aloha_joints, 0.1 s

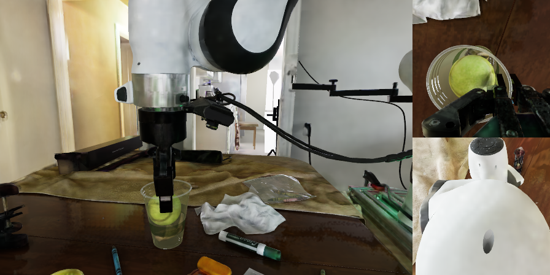R joints 11 19 8 -123 -12 141 11, 542 171 101, 2 -7 -100, -30 95 -8, 13. Camera 404 543 283, 17 -97 -17, -98 -18 0
[0.192, 0.337, 0.135, -2.148, -0.213, 2.455, 0.195, 0.14]

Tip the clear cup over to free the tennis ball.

[0.124, 0.325, 0.161, -2.146, -0.093, 2.445, 0.059, 0.15]
